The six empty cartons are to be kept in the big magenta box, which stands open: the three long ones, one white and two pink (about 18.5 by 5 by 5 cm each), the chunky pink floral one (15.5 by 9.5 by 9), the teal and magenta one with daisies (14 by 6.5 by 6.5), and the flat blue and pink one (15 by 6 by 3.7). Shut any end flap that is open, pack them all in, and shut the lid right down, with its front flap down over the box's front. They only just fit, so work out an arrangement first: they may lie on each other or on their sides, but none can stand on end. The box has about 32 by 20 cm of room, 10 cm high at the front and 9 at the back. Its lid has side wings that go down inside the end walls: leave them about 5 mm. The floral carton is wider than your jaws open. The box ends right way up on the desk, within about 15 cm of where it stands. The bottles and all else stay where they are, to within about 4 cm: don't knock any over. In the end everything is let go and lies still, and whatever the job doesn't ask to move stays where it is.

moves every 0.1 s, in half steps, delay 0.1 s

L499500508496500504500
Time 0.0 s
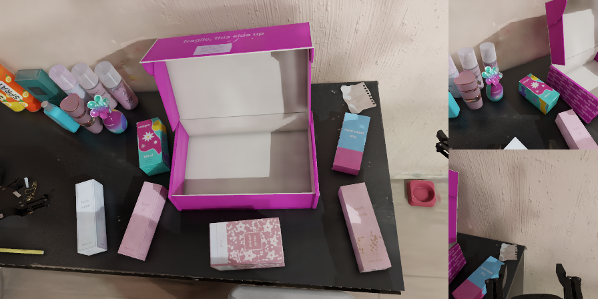C563 R578654323481526595598498520070e558682203 L364657311545558567584496447071e370637197

L501500518493498507500
L506506545491496513500
L515514565489494515500e473448540
L533522587487492513500e471440558
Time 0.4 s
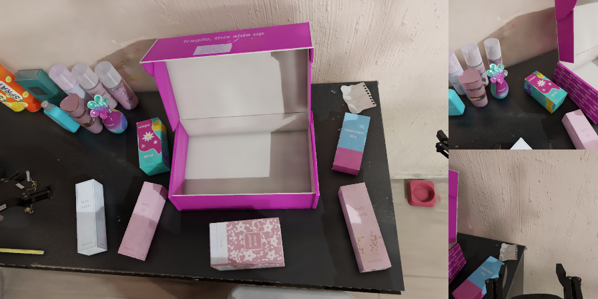C563 R578654323481526595598498520070e558682203 L365658320538564566587499450071e368632202

L542540596485488515500
L549540584487486511500
L553534568491486507500
L558534553494482504500
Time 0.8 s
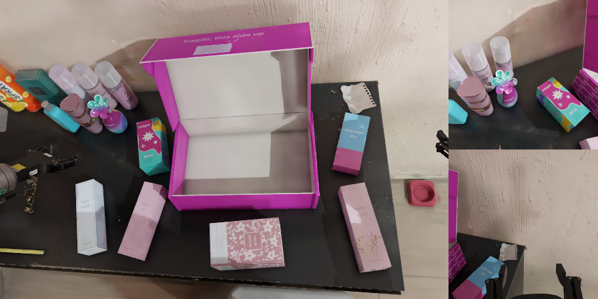C563 R578654323481526595598498520070e558682203 L373665337526572565592501461071e364622213

L561538541492480501500
L566538523494478500500
L565536513496476498500
L564532501496480496500
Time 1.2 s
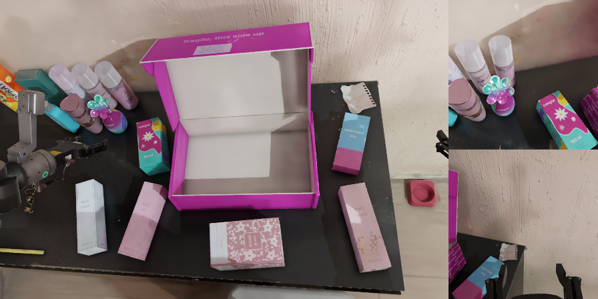C563 R578654323481526595598498520070e558682203 L385672344516573566598498479071e363613220

L551528494496482496500
L561534485497476490500
L576542476497468486500
L574544474497468484500
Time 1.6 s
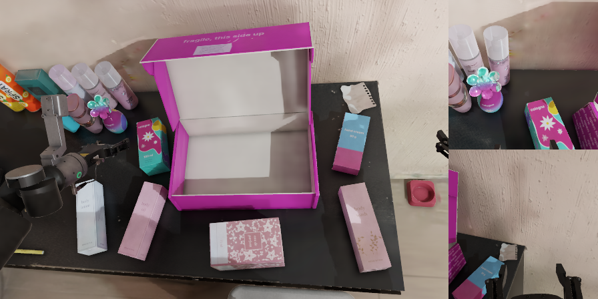C563 R578654323481526595598498520070e558682203 L397677342508573568599490499071e364606226

L564544477497472484500
L541536491497480488500
L528530500497486492500
L510516503498492496500
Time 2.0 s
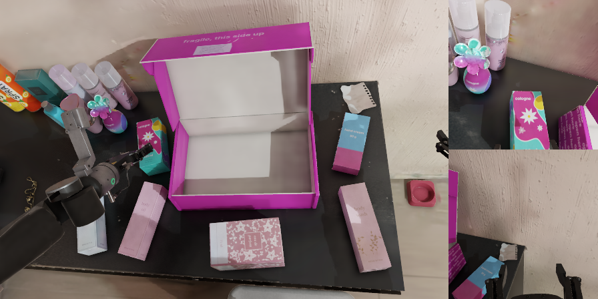C563 R578654323481526595598498520070e558682203 L406684341504573568596479516071e366600234

L502506500
hold
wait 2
L505508510
L509516519
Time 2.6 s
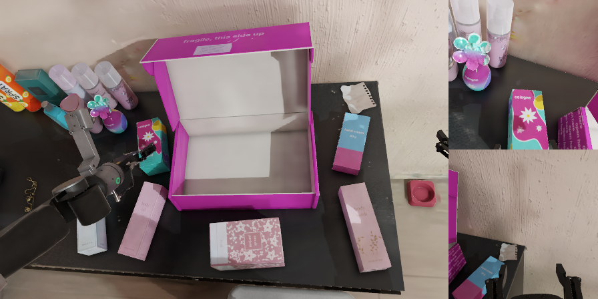C563 R578654323481526595598498520070e558682203 L407685341504573568596479517071e368598238

L510522521
L508522521
L509522519e508516525
L509520517e505522518
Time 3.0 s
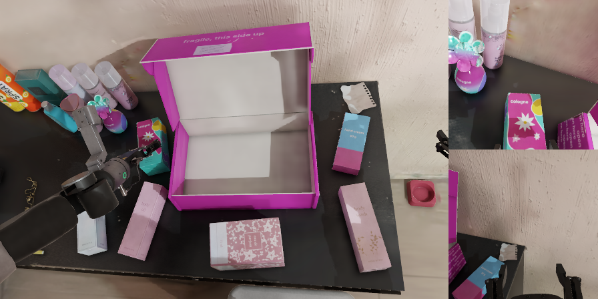C563 R578654323481526595598498520070e558682203 L409689346504573568596479517071e370597244

L507522515
L507522517
L507518517500500502500
L505516512500500506500e507520517
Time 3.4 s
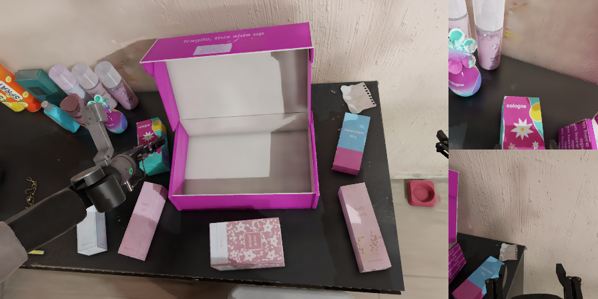C563 R578654323481526595598498520070e558682203 L410693349503573568596480517071e372599249

L501516512499500516500e510518523
L497520510496500526500
L499516510494502526500
L501510510496502522500
